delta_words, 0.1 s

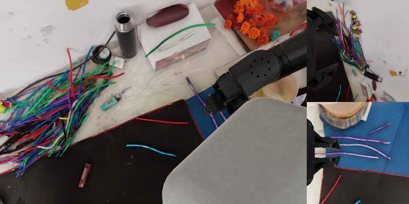R 204 873 198, -1 100 2, -88 0 -48, 18. L -383 689 -69, -5 60 80, 100 -1 7, 92. Camera 905, 0 97 25, 100 0 0

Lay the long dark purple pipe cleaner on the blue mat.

R left 1 up 16 away 1 tipaway 0 open 1
